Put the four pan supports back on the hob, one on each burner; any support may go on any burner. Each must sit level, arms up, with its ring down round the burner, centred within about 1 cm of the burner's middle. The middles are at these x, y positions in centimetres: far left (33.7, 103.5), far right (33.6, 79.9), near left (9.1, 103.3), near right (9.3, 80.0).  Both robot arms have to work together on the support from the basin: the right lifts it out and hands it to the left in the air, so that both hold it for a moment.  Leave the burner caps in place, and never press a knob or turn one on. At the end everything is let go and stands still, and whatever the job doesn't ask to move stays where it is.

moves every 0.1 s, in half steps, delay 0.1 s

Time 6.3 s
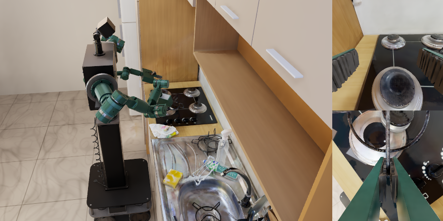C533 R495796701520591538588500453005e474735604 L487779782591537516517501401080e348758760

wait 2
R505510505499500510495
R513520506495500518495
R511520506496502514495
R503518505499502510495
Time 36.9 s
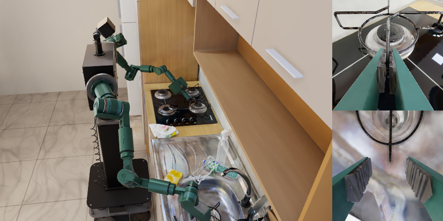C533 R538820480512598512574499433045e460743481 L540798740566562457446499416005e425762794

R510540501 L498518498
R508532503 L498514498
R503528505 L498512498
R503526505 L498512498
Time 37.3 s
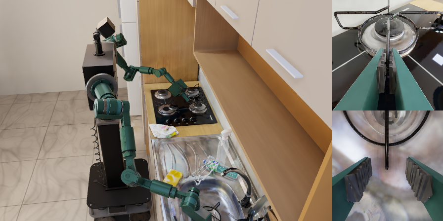C533 R539828480512598513574499433045e462745484 L540801739566562457446499416005e424763793

R502516502500500502460 L498508498500500500508
R500504500500500502460
R500500500500500500464
R500500500500500500476
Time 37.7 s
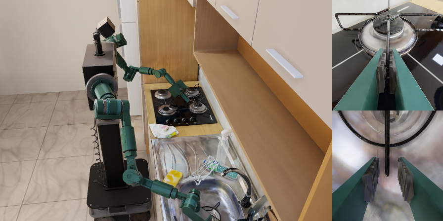C533 R540830481512599513574500433013e463746485 L540802739566562457446499416006e423763793

R500500500500500500487 L500502500500500500509
R500500500500502500495
R500500500500500500495 L500502500500500500514
R500500500500500500495
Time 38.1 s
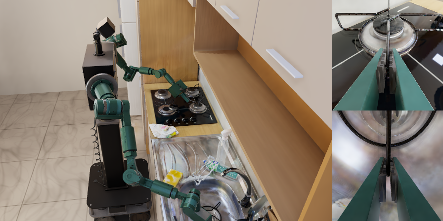C533 R540830481512598513574500433006e463746485 L540802739566561457446499416012e423763793

L500502500500500500496
L500502500500500500489
L500502500500500500524
L500502500500500500528
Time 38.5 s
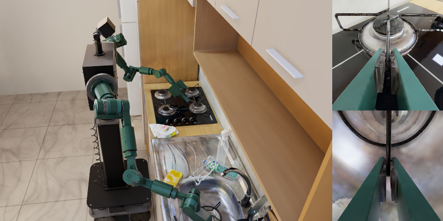C533 R540830481512598512574500433005e463746485 L540802739566561457446499416016e423763793

L500502500500500500520
L500502502500500500508
L500500500
hold
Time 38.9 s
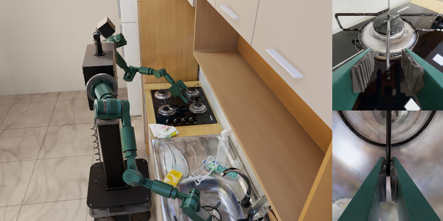C533 R540830481512598512574500433005e464745485 L540802739566561457446499416036e423763793

R497478495497490510495 L493490503
R491456493493478519495 L489478508
R488426486488464528495 L480466513
R485404482487456534495 L471456516
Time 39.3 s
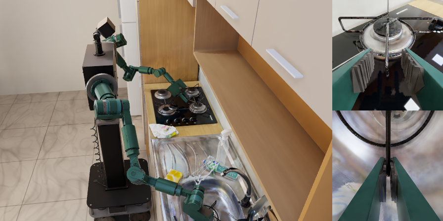C533 R536822479495600508583508445005e472738484 L537798740566561457446499416036e422763795

R484386473488452537495 L465448503500498500500
R480380471488450537495 L461444488
R479374466495450534495 L463456462502498500508
R477376466501450533495 L468468445502496500508
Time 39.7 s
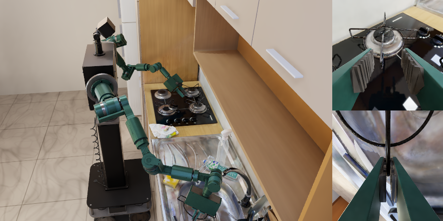C533 R531798473468595494593530478005e486722484 L530787738567562459448500415041e419763795

R473374464505452533495 L472476431500496500500
R471378463511452534495 L476480432500496500500
R482382495522452526495 L476480430500496502500
R492388525532454517495 L476480432
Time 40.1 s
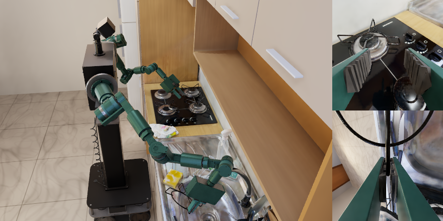C533 R525772467450586487584551515005e494709486 L524783723568562461451499413044e419768784

R510420568545468499495 L476478430500496500500
R527454605555484486495 L476480432
R530476622557498482495 L476478428500496500500
R532490626553510482495 L476478430
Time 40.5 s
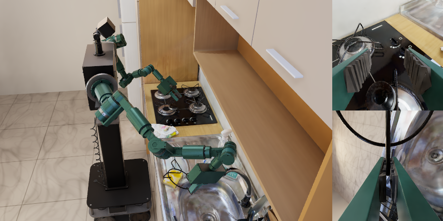C533 R530759487457589512583534543005e495706486 L519779708569563463453499412044e421771771

R525500629541514482495 L476478430500496500500
R519506630533516485495 L476478430502496500500e504504418
R509512629522518487495 L476478428502496500500
R505514628514520488495e476574515 L476478428
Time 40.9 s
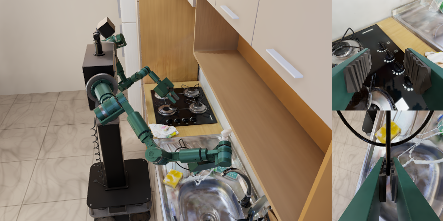C533 R535760515472588539592514537005e493717488 L513774693570563466456500410044e422771755

R497518629506520489495e480574525 L476478430500496502500
R493520628497520491495 L476480432
R491522628495520493495 L479480438500496500500e516490460
R491522628493522493495 L481484449e522488473
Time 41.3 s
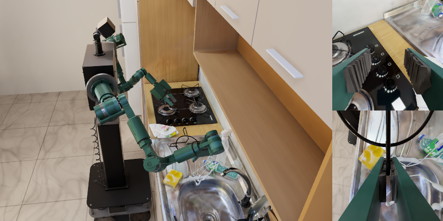C533 R534764542484589542598508520005e490732496 L508770679570564468459499409044e423770743

R491520628491522495495 L487488464
R491518630491520495495 L492492473
R493518630491520495495 L496496487
R493520630491522495495 L499498496e530494519
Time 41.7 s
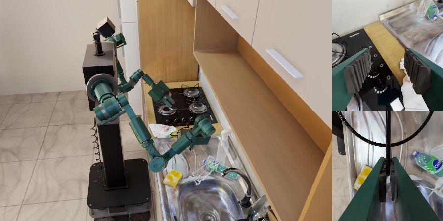C533 R532769569494593537600506502005e493742512 L506768673570564468459500409044e427768739

R491518630491522495495 Le535492525
R491518630490520497495
R491518630490520497495
R491518628490520497495
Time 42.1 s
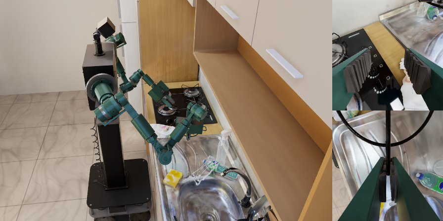C533 R530774596502596529599503483005e496747535 L506768673570564468459500409044e430768742

R488516632490520499495 Le526494518
R488516632490522499495 Le529492521
R489516630490520499495
R489516626490518499495
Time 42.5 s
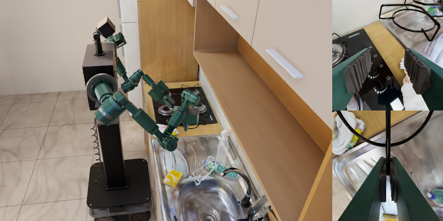C533 R528778623507598521594500467005e495746559 L507768673570564468459500409044e433767744

R491514598492514499495
R493508572494510499495 Le522492515
R497502536496506499495 Le520494513
R498498512
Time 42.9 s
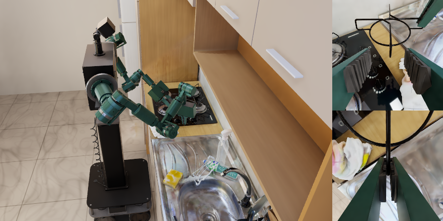C533 R526780639509598515591498459005e493743575 L507768673570564468459500409044e434767744

hold
hold
hold
hold
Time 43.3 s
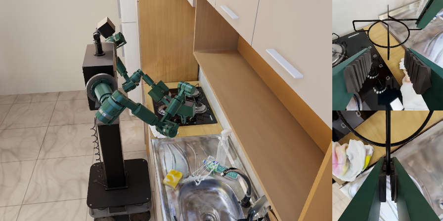C533 R526780639509598515591498459005e493742576 L507768673570564468459500409044e435766745

hold
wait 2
L517514492500498502500
L533530483
L535530483502500502500
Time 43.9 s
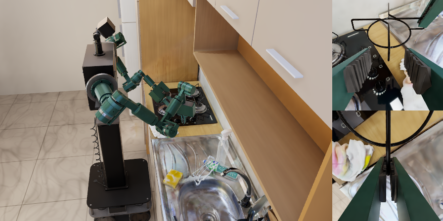C533 R526780639509598515591498459005e493742576 L510772672570565469460500408044e436766745

L531528484
L526524488
L522522489e521492509
L513510494500498500460e519492509
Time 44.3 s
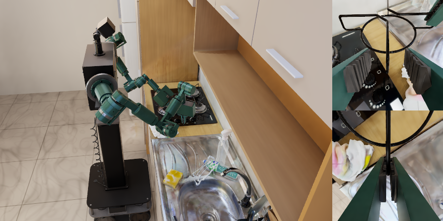C533 R526780639509598515591498459005e493742576 L515777669569565469460499409044e438765745

L506502501500500500460
L500500500500500500465
L500500500500500500476
L500500500500500500488
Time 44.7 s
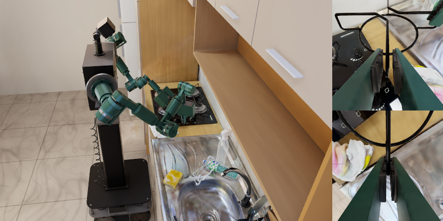C533 R526780639509598515591498459005e493742576 L516777669569565470459501409006e440764746

L500500500498498502495
L500500500498498502495
L500500500500500500495
hold
hold
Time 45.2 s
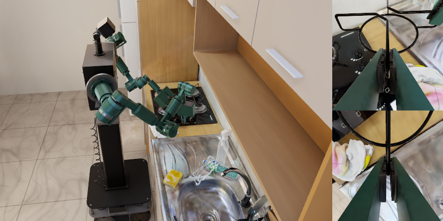C533 R526780639509598515591498459005e493742576 L516777669569566470459500409006e440764746

hold
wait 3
R500500500500500500539
R500500500500500500539
R500500500500498500531
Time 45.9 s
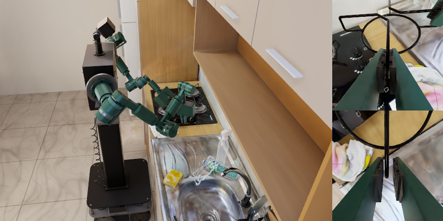C533 R526780639509598515591498459024e493742576 L516778669569566470460499408005e440764746

R500500500500500500520
R500500500500500500509
hold
hold
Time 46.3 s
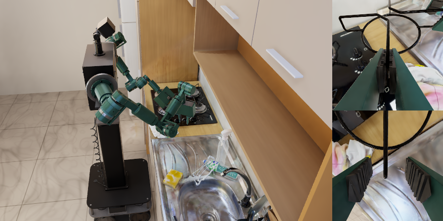C533 R526780639509598515591498459044e493742576 L516778669569566470460500409005e439764746

hold
R497476495
R495450491
R491432464500510500500 L486502526498486500495
R485424439500518500500 L474504553498472498495
R487452439500518500500 L457508585500454498495
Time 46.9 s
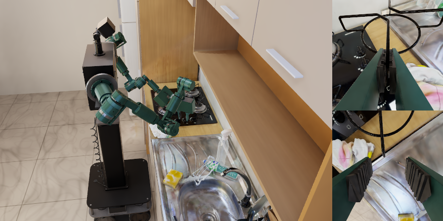C533 R524767632510598515588498453044e495740575 L514778675572565477470500405005e435766746

R491480450500516500500 L444510605500444498495e439522491
R496492473500508500500 L439510612500440498496e443518491
R499498492 L438508616502440498495
L438508616502440498495
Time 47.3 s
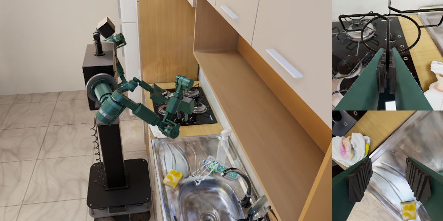C533 R524763625512598514585498447044e497740572 L502779699576564511514500401005e424770744

L438508614501438496495
L438508614503438496495
L438508614502440498495
L438510614502442498495
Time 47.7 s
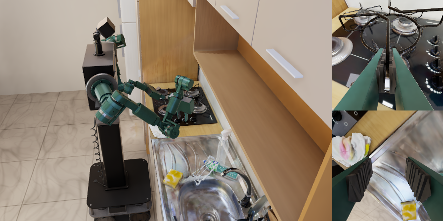C533 R523763625512598514585498447044e497740572 L489781723565561544556500417005e414772742

L438512614502444498495
Re507496491 L445522613502460498495
Re508496489 L451528612502476500495
L464536592502488500495
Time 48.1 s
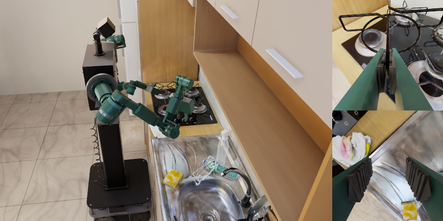C533 R523764625511598514585498447044e497740572 L477785747549560563579500438005e407773748

L478542567
L490546541
L498546524
L500526510
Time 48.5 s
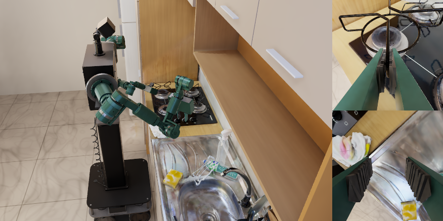C533 R523764625511598514585498447044e497740571 L475794756549560563579500439005e400774759

L497508504
hold
hold
L499514506501498504495
L500526512501498508495
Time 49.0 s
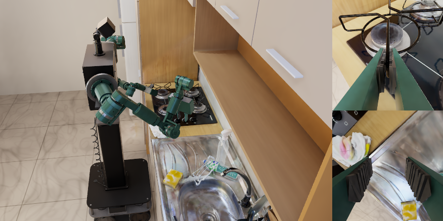C533 R523764625511598514585498447044e497739571 L474796758547560564580502440005e399774760

L500524510501500506495
L499518506
L499516506
L499514506
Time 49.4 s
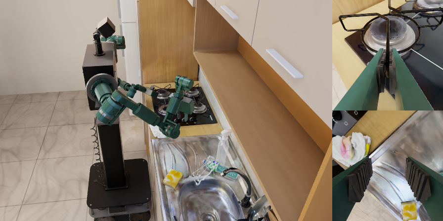C533 R523764625511598514585498447044e497739571 L474800759546561565580504440005e398774761

L499512504
L499512504
L500506502
hold
